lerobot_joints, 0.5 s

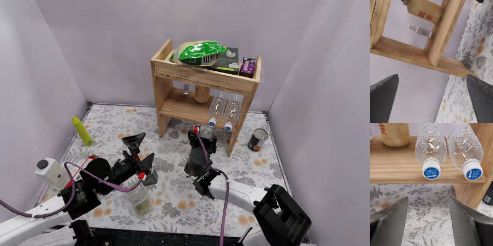R joints 46 87 45 51 63 -11, 372 -139 258, 95 -29 9, -29 -95 4, 52. L joints -50 50 38 10 -5 64, 256 74 312, 71 -70 -2, -31 -29 -91, 84. Camera -110 -50 866, 66 1 -75, 4 -100 3
{"right_j1.pos": 46.0, "right_j2.pos": 86.6, "right_j3.pos": 45.0, "right_j4.pos": 51.4, "right_j5.pos": 63.2, "right_j6.pos": -10.6, "right_grip.pos": 61, "left_j1.pos": -50.1, "left_j2.pos": 49.7, "left_j3.pos": 38.1, "left_j4.pos": 10.3, "left_j5.pos": -5.3, "left_j6.pos": 64.4, "left_grip.pos": 99}

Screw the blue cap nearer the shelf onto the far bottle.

{"right_j1.pos": 49.5, "right_j2.pos": 83.6, "right_j3.pos": 42.0, "right_j4.pos": 52.5, "right_j5.pos": 66.7, "right_j6.pos": -11.3, "right_grip.pos": 100, "left_j1.pos": -50.1, "left_j2.pos": 49.7, "left_j3.pos": 38.1, "left_j4.pos": 10.3, "left_j5.pos": -5.3, "left_j6.pos": 64.4, "left_grip.pos": 100}
